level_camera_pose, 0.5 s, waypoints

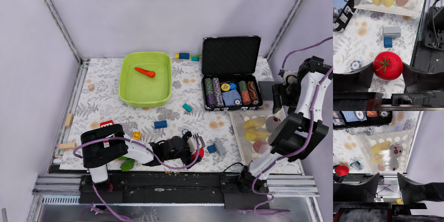R 467 751 443, -1 98 19, 100 1 -1, 59. L 117 907 318, 85 46 27, 30 1 -95, 80. Camera 950, -2 86 51, 100 2 0
R617688361499598519600501499059 L529727330585546527530501405080

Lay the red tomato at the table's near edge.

R617688361499598519600502499060 L531725329585544529532500405068
